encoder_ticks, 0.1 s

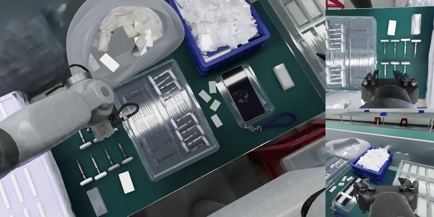R joints 83 -73 -86 115 5 -29 -79, 300 -449 216, 75 34 -57, 41 -91 0, 89. L joints 126 69 -56 -106 9 -15 31, 394 161 112, -1 0 -100, 0 100 0, 43. Camera 170 102 1144, 18 -9 -98, -46 -89 0
2996,1222,1069,3359,2107,1723,1146,89,3485,2830,1408,840,2148,1882,2406,43

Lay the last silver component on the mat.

2996,1222,1069,3359,2107,1723,1146,89,3467,2834,1399,875,2135,1839,2410,50
